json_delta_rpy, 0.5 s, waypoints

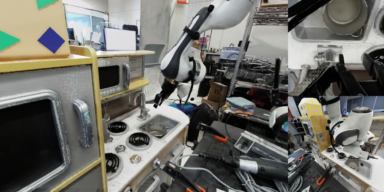R 627 -191 153, 41 4 -91, -8 100 0, 37. Camera 231 401 473, 60 -71 -36, -75 -66 4

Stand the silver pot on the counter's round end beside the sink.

{"arm": {"position": {"x": 4.1, "y": -65.1, "z": -123.1}, "rotation": {"roll": 0.2, "pitch": 0.2, "yaw": 1.6}, "grip": 0.42}}
